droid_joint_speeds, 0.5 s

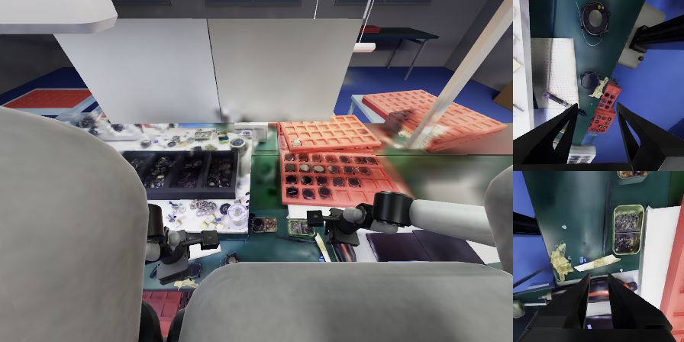R joints -23 78 -62 -141 -1 49 -36, 309 -169 78, 2 20 -98, 99 -12 -1, 27. L joints -55 87 -97 -136 17 50 -20, 221 258 105, -4 0 -100, -94 -34 4, 61. Torso joints 639. Base. Camera 65 60 634, 69 0 -72, 0 -100 0

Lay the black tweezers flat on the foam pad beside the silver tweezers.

[-0.15, -1.16, -0.18, 0.38, -0.03, 0.83, 0.10, 0.68, -0.02, -0.04, 0.00, 0.02, 0.02, -0.01, 0.02, 0.33, 0.000, 0.000, 0.000, 0.000]
